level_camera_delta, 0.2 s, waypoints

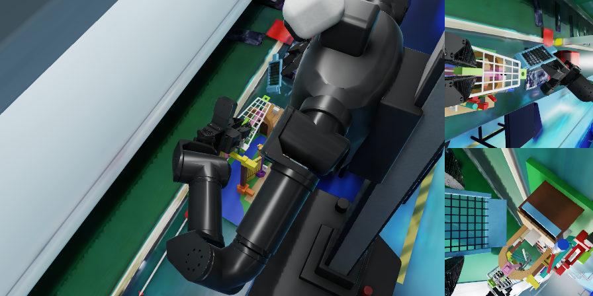R 180 1115 1060, -72 14 -68, 40 -72 -57, 84. L 69 1036 791, 49 50 72, 83 0 -56, 9. Camera 1265, 0 83 56, 100 0 0

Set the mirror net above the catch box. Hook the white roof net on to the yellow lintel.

R506496484529483514488 L499500500500498499491
